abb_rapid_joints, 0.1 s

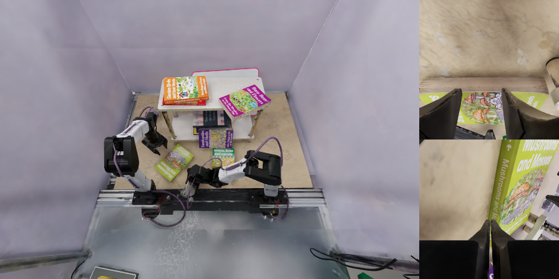R joints 79 106 46 18 5 -82, 138 120 37, 23 71 -66, 27 61 75, 0. L joints 0 94 60 -54 -2 -51, 261 283 56, 2 4 -100, 77 -63 -1, 50. Camera -176 -3 952, 49 1 -87, 0 -100 -1
T_ROB_R: MoveAbsJ [78.9,106.0,46.4,18.5,5.3,-82.4], vmax, fine, tool0;
T_ROB_R: g_MoveTo 0.0;
T_ROB_L: MoveAbsJ [-0.4,94.1,60.3,-53.9,-2.1,-51.1], vmax, fine, tool0;
T_ROB_L: g_MoveTo 49.5;

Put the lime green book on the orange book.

T_ROB_L: MoveAbsJ [0.0,93.8,59.8,-53.8,-1.5,-51.6], vmax, fine, tool0;
T_ROB_L: g_MoveTo 50.9;
